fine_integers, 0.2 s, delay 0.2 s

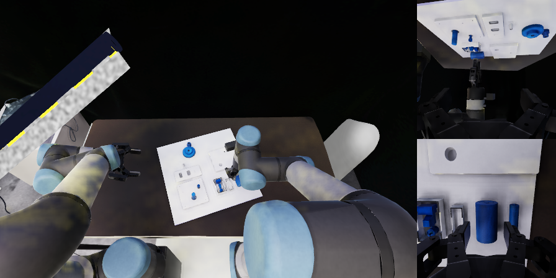R 335 -107 63, 0 0 -100, 32 -95 0, 43. L 320 281 201, 14 -90 -42, 99 16 0, 85. Camera -87 9 934, 57 2 -82, 1 -100 -1
33545,-10747,6269,-30981,-5148,-4,4271,31978,28066,20069,13784,16162,-8825,8472

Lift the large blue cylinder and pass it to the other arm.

33661,-10635,3596,-30992,-5144,9,4257,31963,28062,20057,13786,16140,-8825,8482
